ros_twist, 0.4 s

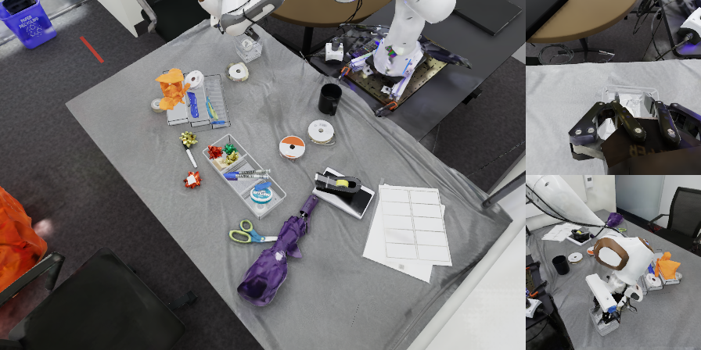R 332 -490 95, -58 8 -81, 9 100 4, 49. Camera 1107 418 1129, -30 -33 -89, -74 67 0

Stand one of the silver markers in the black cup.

twist: {linear: {x: 0.083, y: 0.108, z: 0.078}, angular: {x: -0.02, y: -0.23, z: -0.24}}
gripper: {position: 0.026}
